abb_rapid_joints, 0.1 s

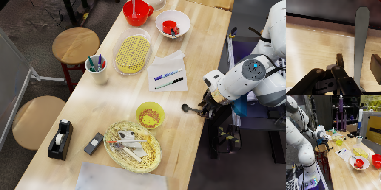R joints -6 -23 59 -162 20 154 43, 288 265 21, 20 -4 -98, 14 99 -1, 40. Camera 521 647 872, 2 -45 -89, -100 -7 1
MoveAbsJ [-5.7,-22.9,59.3,-161.7,19.8,154.4,42.5], vmax, fine, tool0;
g_MoveTo 39.9;

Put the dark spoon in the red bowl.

MoveAbsJ [-7.4,-21.4,61.0,-161.9,18.6,157.4,42.8], vmax, fine, tool0;
g_MoveTo 40.0;
